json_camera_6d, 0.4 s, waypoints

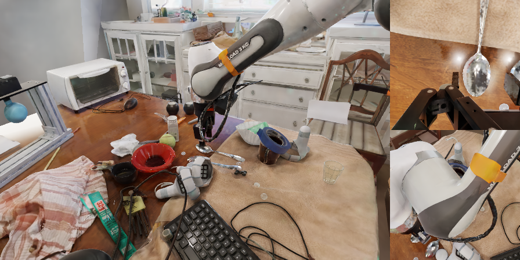R 41 37 807, 6 85 52, -44 49 -75, 60. Camera 513, -3 -85 -53
{"arm": {"position": [0.041, 0.037, 0.807], "rotation": [0.894, 0.181, -0.410, -0.444, 0.490, -0.750], "gripper": 0.060}}

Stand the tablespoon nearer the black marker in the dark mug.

{"arm": {"position": [0.035, 0.052, 0.820], "rotation": [0.892, 0.160, -0.422, -0.444, 0.483, -0.755], "gripper": 0.060}}
